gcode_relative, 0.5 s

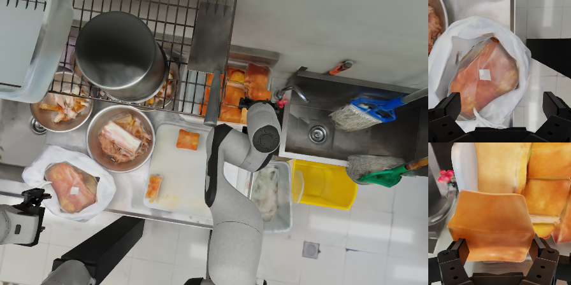R 789 -297 164, 49 0 -87, 0 100 0, 62. L 323 297 309, -4 -1 -100, -100 0 4, 85. Camera 562 -169 1118, 6 0 -100, 16 -99 1

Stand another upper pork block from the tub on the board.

T1 G91 G1 X0.1 Y-0.3 Z-0.5 A0.0 B0.0 C0.0 S62.6
